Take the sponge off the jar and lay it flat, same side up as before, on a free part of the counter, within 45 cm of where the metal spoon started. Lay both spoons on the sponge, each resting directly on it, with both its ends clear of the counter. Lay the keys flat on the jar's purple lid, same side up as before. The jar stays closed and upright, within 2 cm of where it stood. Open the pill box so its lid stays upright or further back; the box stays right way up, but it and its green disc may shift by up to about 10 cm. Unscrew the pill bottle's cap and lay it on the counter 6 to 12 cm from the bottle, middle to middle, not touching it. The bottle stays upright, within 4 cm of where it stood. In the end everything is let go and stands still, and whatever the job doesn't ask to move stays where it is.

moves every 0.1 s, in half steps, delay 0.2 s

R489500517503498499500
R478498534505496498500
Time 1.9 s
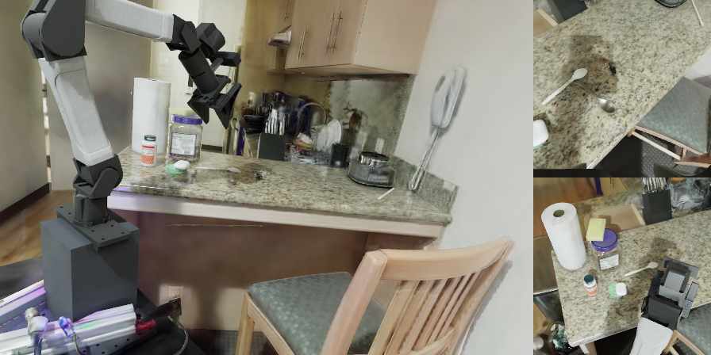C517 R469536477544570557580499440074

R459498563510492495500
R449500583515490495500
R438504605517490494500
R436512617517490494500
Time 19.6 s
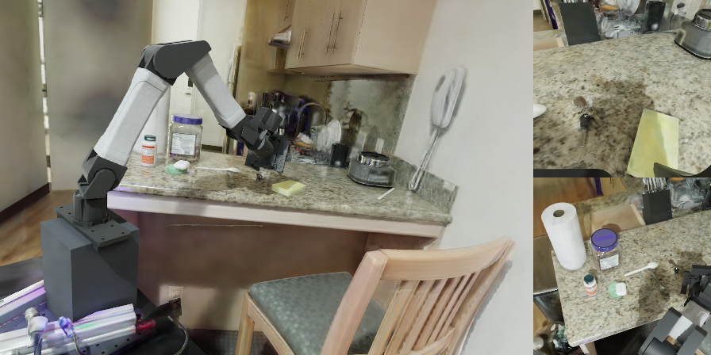C517 R510572507525546585596494474074

R401508507454444514500
R394526502450444517500
R388546496452454518500
R388550491457462518500
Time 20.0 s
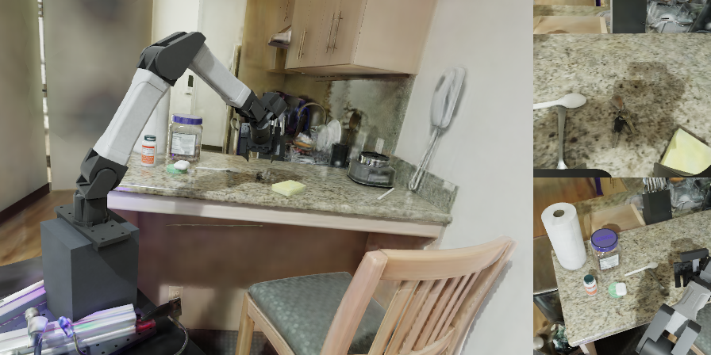C517 R500567513502560580600492503074

R406542483469476514500
R433528485482488508500
R468512488490496503500
R484506485493500502500
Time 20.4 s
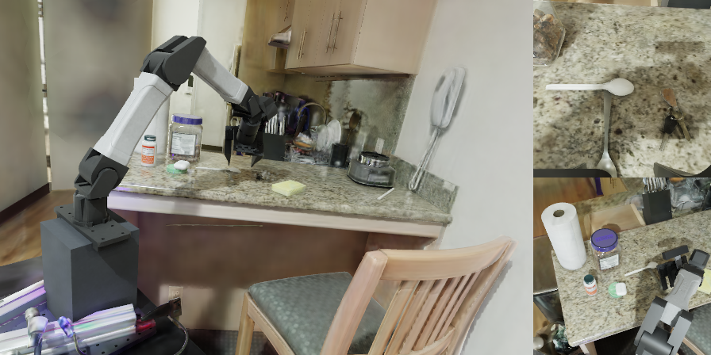C517 R484574515484571568598501521074

R497492490
R501490492
R501490492
R501490492
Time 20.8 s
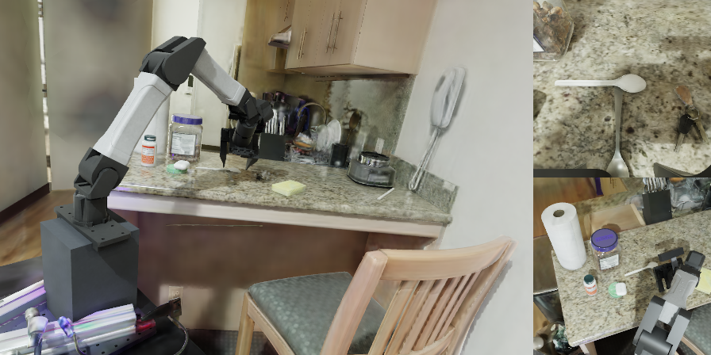C517 R483575514483572567598503521074

R499490491
R498490493
R500488496
R499488497
R500486500
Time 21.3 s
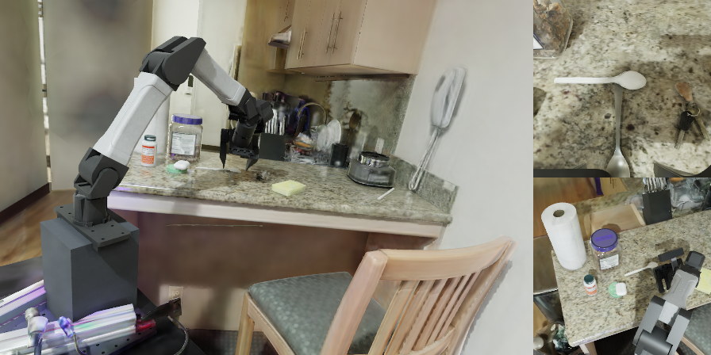C517 R483576513483574565598504521074

R500488500
R500494500
hold
hold
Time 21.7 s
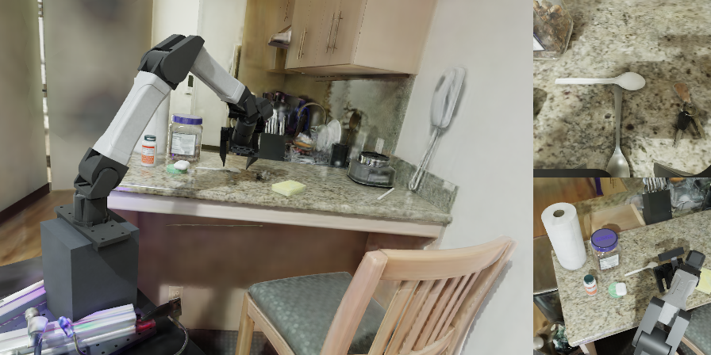C517 R483574513484573566598502521074

R500504500
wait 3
R496512516500500500460
R490520531500500500460
R488534549500500500466
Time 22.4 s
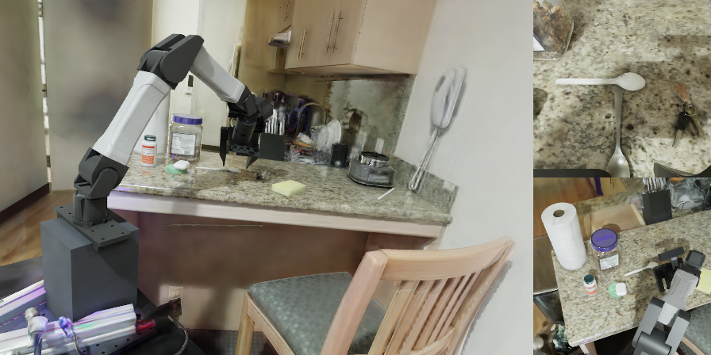C517 R483574512484573566598502521060

R483546566500500500487
R490556560499502502507
R499556547
R510542530502506501500
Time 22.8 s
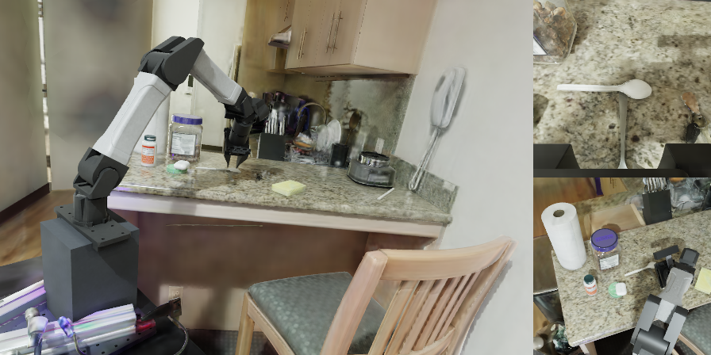C517 R479578519483574565597502523027

R515532523503506499500
R514530518503506499500
R510536512
R508540507
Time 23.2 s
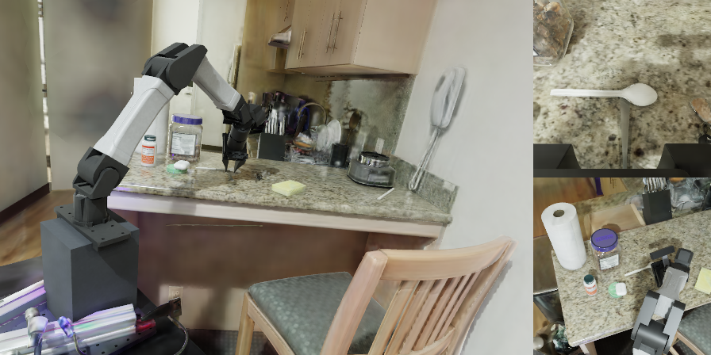C517 R479581521484573566597501523027

R505544504
R503544503497504503500
R501544503496504505500
R502540501496504505500
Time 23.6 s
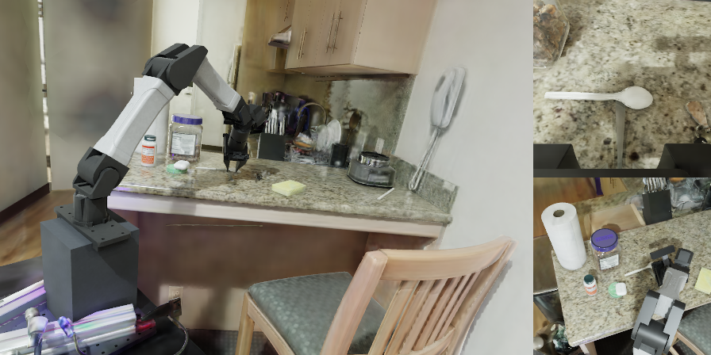C517 R480582522485573567598500522027

R501536503496504505500
R501534503496504505500
R502534501496504505500
R502534501497502503500
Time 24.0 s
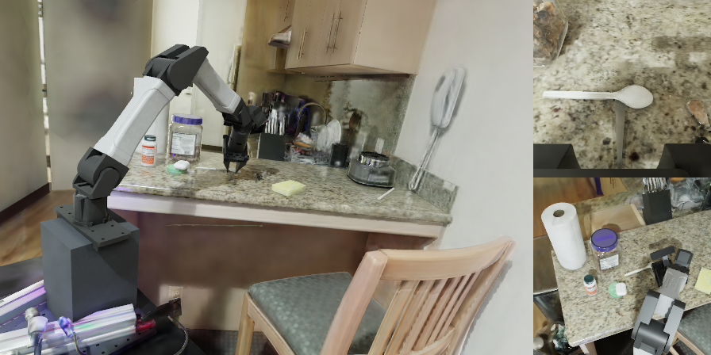C517 R480582522485573567598500522027

R500530500
R500518500
R502506501
R501498503
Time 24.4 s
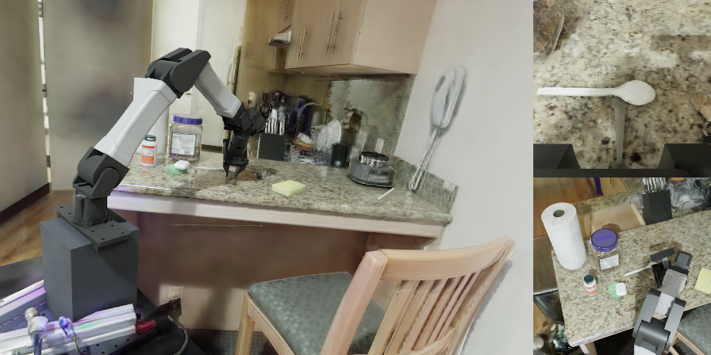C517 R480587522484574566598502521027

R501496503
hold
hold
hold
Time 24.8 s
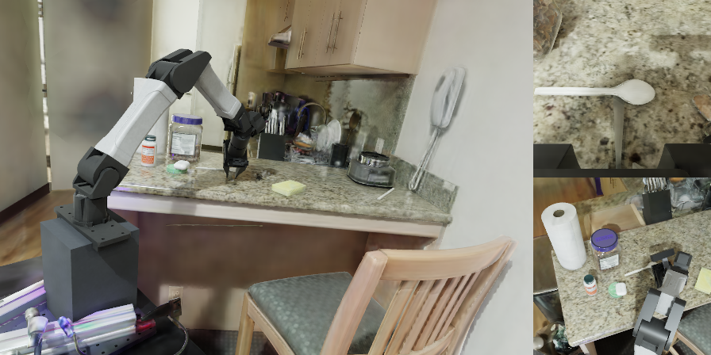C517 R480587522485573566598502521027

R500498500500500500473
R498498499500500500473
R498498499500500500487
R500498500500500500495
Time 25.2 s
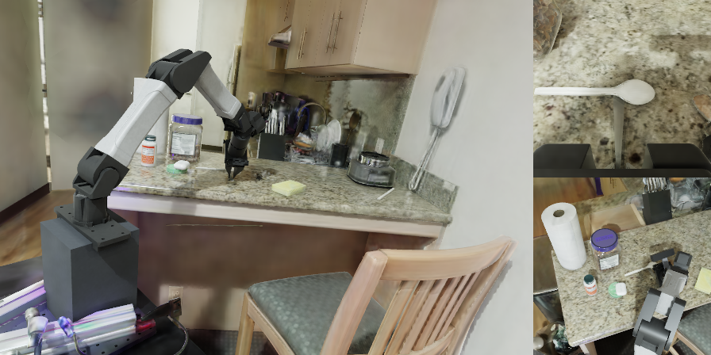C517 R480587522485573566598502521004

R500498500500500500495
R500498500500500500495
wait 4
R501498492
R503496486
R504496478
R500494472
R500478472
